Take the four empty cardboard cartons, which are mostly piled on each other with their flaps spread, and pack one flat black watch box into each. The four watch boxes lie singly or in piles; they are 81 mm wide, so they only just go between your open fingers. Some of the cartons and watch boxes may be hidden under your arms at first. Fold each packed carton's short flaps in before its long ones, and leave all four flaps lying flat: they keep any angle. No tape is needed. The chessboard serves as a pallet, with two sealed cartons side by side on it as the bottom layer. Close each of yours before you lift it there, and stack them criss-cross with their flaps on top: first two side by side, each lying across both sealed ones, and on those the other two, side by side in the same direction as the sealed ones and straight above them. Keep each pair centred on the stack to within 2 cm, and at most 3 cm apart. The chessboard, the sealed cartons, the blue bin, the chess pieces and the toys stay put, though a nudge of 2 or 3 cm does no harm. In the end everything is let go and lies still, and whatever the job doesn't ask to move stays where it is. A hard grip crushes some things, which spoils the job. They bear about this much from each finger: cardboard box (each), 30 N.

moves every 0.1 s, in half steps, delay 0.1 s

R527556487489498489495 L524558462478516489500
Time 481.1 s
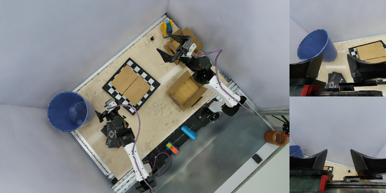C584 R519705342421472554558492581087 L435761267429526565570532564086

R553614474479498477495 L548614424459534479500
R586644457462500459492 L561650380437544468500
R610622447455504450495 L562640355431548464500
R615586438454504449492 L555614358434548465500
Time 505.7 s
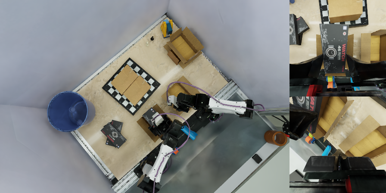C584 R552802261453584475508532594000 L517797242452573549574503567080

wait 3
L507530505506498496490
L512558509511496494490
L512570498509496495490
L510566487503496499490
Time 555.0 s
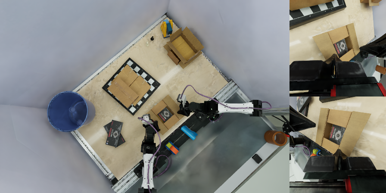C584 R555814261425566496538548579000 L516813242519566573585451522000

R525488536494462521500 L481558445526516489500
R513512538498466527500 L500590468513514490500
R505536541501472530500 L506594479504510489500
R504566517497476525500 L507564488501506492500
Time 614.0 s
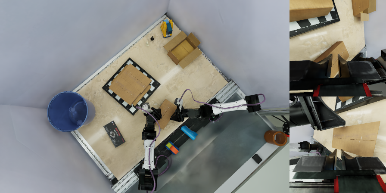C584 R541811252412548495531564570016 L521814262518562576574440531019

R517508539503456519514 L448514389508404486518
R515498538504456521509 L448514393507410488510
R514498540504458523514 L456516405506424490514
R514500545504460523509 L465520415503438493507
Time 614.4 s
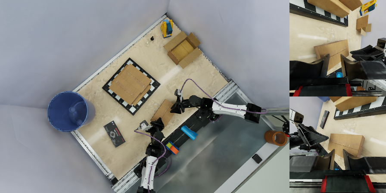C584 R542810265409540488520566572031 L520813245493557582553433551039

R516508545501466518513 L474522440500456496507
R516510545500472515508 L482522458499472497500
R513510531499480508508 L484526474496484499500
R510508523499490504500 L491524484496492500500
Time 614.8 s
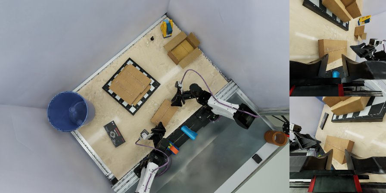C584 R543813278409537483515569571045 L521811238483554582541428556047

R507504505499490502500 L490524487495496502500
R507502494499490502500 L490526487494496504500
R504502489499490502500 L490526487494496504500
R505502487499490502500 L490526487494496504500
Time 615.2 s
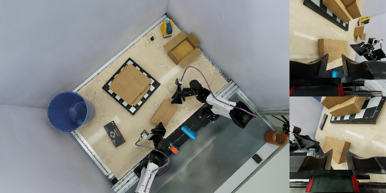C584 R544814281408536483514569571047 L521811238483554583540427556047

R505502487499492502500 L490526487494496504500
R505502487499492502500 L490526487494496504500
R504502489499494502500 L489524489496496505500
R506504491 L490520492497496503500
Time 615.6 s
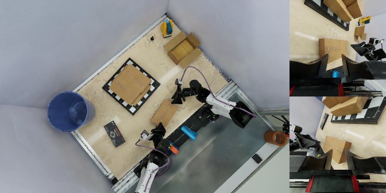C584 R544814280408536481512569571047 L521812237482554582540428557047

R505504493 L493510495
R504506495 L496502500
R503506497
R503506497
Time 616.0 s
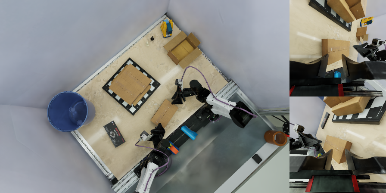C584 R544813280409535479510569572047 L520814236481555581540429558047

R503506497
R503506497
R503504499
hold
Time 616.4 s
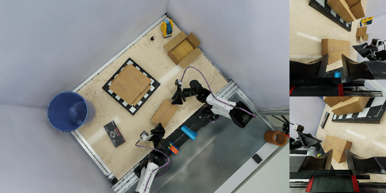C584 R544814279409535479510569571047 L520814236481555581540429558047

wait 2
R496508505503522508500 L510508513509524499500
R493516508507546514500 L519516523516548498500
R494532500506538511500 L507530525514534497500
R486528499507524509500 L504524527513514494500
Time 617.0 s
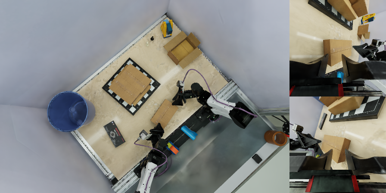C584 R546819277407535486516569571047 L518819236485555582544429556047

R473514502503514508500 L528502537514508493500
R471510491499508502500 L536496540509506493500
R480496470495496502500 L542478536511510489500
R484482465493490506500 L546456536517512485500
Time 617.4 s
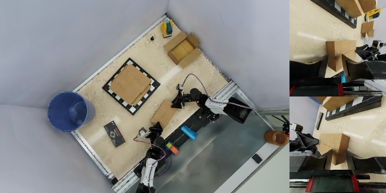C584 R545825274407537490520569569047 L518826238487557581546431556047

R490484470492488503500 L542442536519512484500
R494486472493488501500 L540444533517512485500
R495482474490490498500 L538440530514516486500
R494480478489490496500 L534438529509518488500
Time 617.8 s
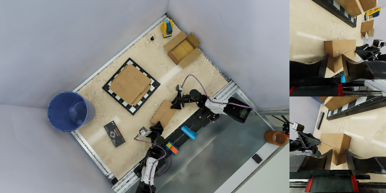C584 R545825273407536489519569570048 L519826239488557582546431555048

R490460483486492492500 L526422527506520490500
R482442491485492490500 L516406530504522491500
R468400504488492493500 L501372541506520490500
R461376510489494496500 L494350547506520490500
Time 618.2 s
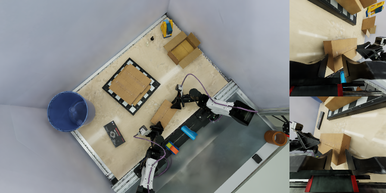C584 R544820273408539489521570568048 L518821239492560579549433556048

R457366515489494496500 L491336555509520488500
R457366515489494496500 L493330555511522489500
R457364515491494496500 L494326558513524488500
R453362516492492499500 L497322561516526487500
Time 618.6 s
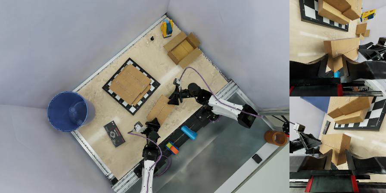C584 R536799280408537491521569569048 L511802246492561579550434557048

R438368527494492504500 L486328578522528487500
R422376538495490507500 L476336594527530487500
R402408551498490510500 L457362612532530489500
R387430561499490513500 L447380627536530491500
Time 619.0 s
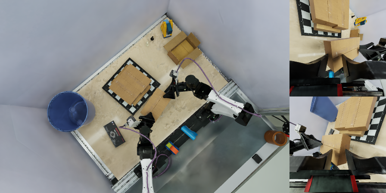C584 R525779290406535494521568570049 L500784256492561579549434556048

R385462557498488510500 L442410628533530492500
R382474558496488509500 L438424628533530494500
R385478555495488507500 L437430626533528494500
R386480554493488506500 L437434621530528495500
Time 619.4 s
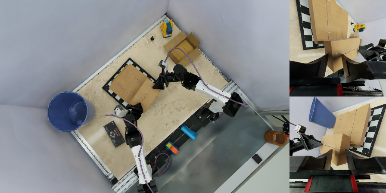C584 R509779304407537496524569568049 L483784271494563578548433557048

R387482552494488504500 L437436621528528494500
R388486548492488503500 L437440621526528493500
R387490545491488501500 L440444618525528493500
R387494541491488501500 L443450615523528492500
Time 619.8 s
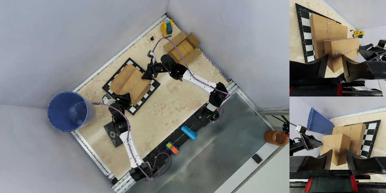C584 R492780320407537498526569568049 L465785286495562578548433556048

R396492529491488501500 L456448605522526494500
R409490517493488501500 L468446595522524494500
R430480498496486505500 L491438576524522494500
R444472484498486510500 L509430564527522496500
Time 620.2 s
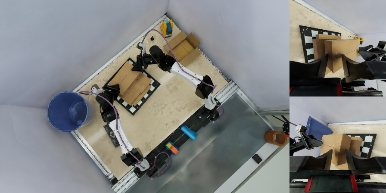C584 R477781332407536499526569568049 L449786300495562579548433556048

R463472468497486507500 L529430546527522496500
R473474459495486507500 L542432534526524495500
R477476454496484505500 L546434529525524493500
R480478453496484505500 L547434527525524493500
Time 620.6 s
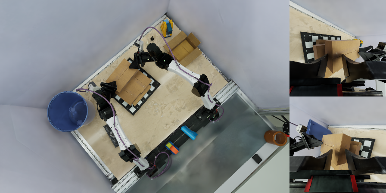C584 R473780335406535499525569568049 L446786303494561579548432556048

R480480453496484505500 L547436527525524493500
R480482453494486504500 L549438528525524493500
R482486454494486504500 L549440528525524493500
R483492452494486504500 L548448526520524493500
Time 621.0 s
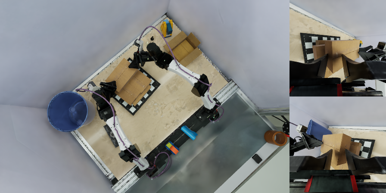C584 R473779336406534500524568569049 L445784304493559580549432555048

R484498453493486501500 L551454524521524491500
R484498453493486501500 L551456523521524491500
R484498453493486501500 L554460522519524490500
R484498453493486501500 L554460522519524490500
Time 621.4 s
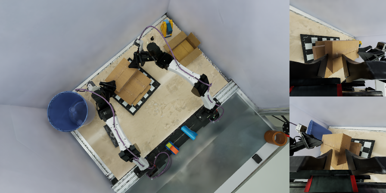C584 R473778336406534500524568569049 L445783304493559581549432554049

R486506460498490506500 L546468520521522496500
R486512466503494510500 L537478521526522500500
R492534460501494509500 L539498516524520499500
R497540454500494506500 L545506507523520496500
R497518460501496507500 L542494504520518497500
R495492470504498510500 L536478501520514499500
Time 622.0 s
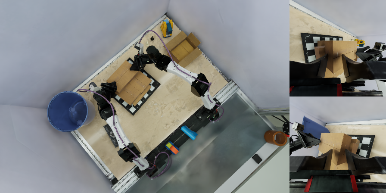C584 R474792335407537499527569567049 L445793304494559581549432554049

R496490477502500505500 L529482497512512496500
R500500485502502501500 L523494492506510496500
R504502491 L520498488502508494500
R509506495500504496500 L516502483499508493500
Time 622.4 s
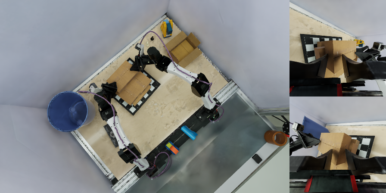C584 R474792335406535500525569568049 L445793304493556582550431552048

R513506499 L512502477499508493500
R519504501498502495500 L510502470499510493500
R528502505496500494500 L507498462497510490500
R539500511494500493500 L504492452496510490500
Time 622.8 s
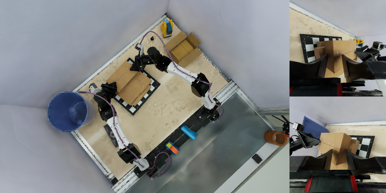C584 R474792335406535500525569568049 L445794304494556583550430551048

R542476525496502494500 L491466451498508495500
R544452541500508496500 L477444450499502497500
R536448540503510499500 L475444455
R530448542508512501500 L475446464
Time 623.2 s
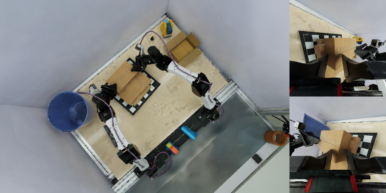C584 R476792334407537495524571566049 L445793301499557582549428550048

R526460536508510501500 L485458468
R522462530508510501500 L491470473
R522460532510510502500 L490476477
R521458534510510502500 L491486484
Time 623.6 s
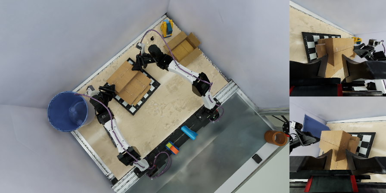C584 R477792335407537495525572565049 L443788299498556583550428549048

R518458531509510504500 L495498491
R513464527509510504500 L500506500
R505480515507506503500 L502508501
R499500504 L501508503
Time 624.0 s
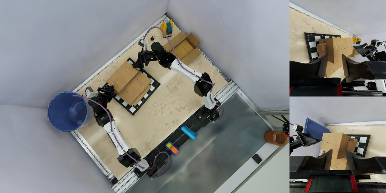C584 R480785338407536499526570567049 L442786297498556583550429549048

R496516500 L501506503
R496518500 L501506503
R496518499 L501506503
R494516498 L501506503
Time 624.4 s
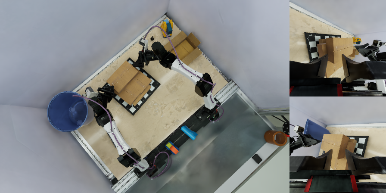C584 R480784339406535501527568568049 L442786297498556583550429549048

R496516499 L501506503
R496516499 L501506503
R498516499 L501506503
R498516499 L501506503
R498518499 L501506503
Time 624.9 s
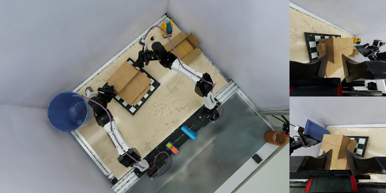C584 R480784339406535501526568568049 L442786297498556583550429549048

R501518498 L499506502
R501520498 L499506502
R501516498 L501506503
R501510498 L499506502
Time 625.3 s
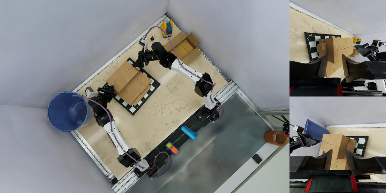C584 R480785339406535501527568568049 L442786297498556583550429549048

L499506502
L499506502
L501506503
R501496498 L502506501
R555510507497500480500 L526516441481504514500
R613522515497500460500 L549524382465506529500
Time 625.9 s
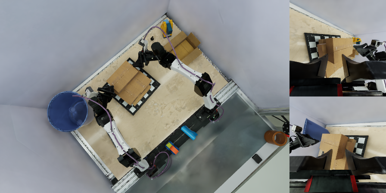C584 R480787339407536501527568568049 L442786297498556583550429549048

R647534520496502440504 L546538327447514548515
R666522526497504432500 L527518304443522568515
R664496520504504431506 L492516316445526577533
R660484510509502430500 L468550321441524578523
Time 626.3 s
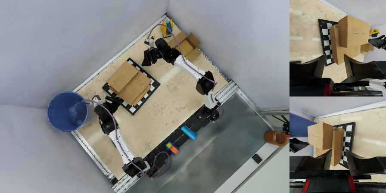C584 R497796344419559501545562564052 L449793275491571569564451559065

R669494509509500424506 L454578329435522575517
R681506516507502417500 L446588332434520575500
R695518535513506413500 L445580331436518574500
R704542545516510405500 L441566336442516574500
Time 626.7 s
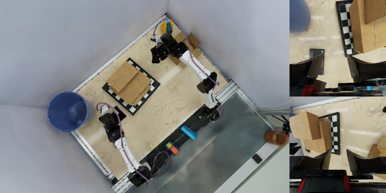C584 R516792349439579508561540568058 L448807251475584549582491557085

R705570537511510403500 L448554354457514560500
R695574535510510405500 L459550372466510547500
R645562526500506431500 L472536407481506527500
R604554514490504455500 L485526434493502512500
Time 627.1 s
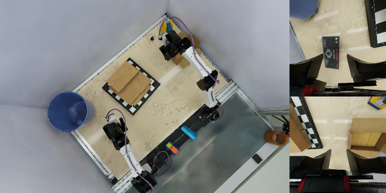C584 R540801357474595516574509566058 L446820229460586532585522548085

R564536506487504478500 L486506464498500506500
R542516502493504491500 L489494478499496504500
R529498497496502494500 L491488490
R521494491 L494488493
